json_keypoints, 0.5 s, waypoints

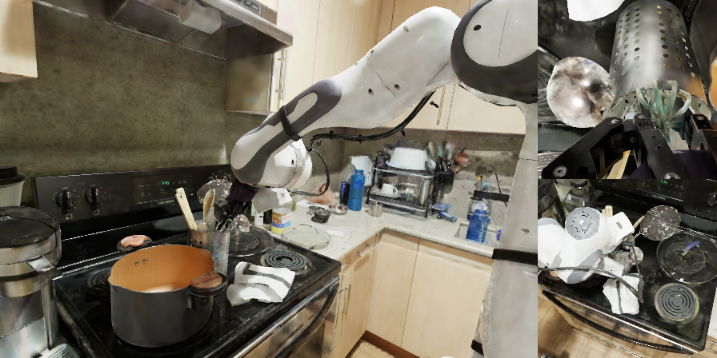R 627 -85 245, 51 2 -86, -4 100 0, 27. Camera 95 453 515, 57 -80 -18, -80 -59 7
{"arm": {"points": [566.0, -87.5, 348.3, 628.2, -108.9, 245.1, 626.4, -61.5, 245.1]}}

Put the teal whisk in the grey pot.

{"arm": {"points": [539.8, -100.3, 398.2, 601.3, -108.2, 295.0, 600.5, -87.8, 295.0]}}
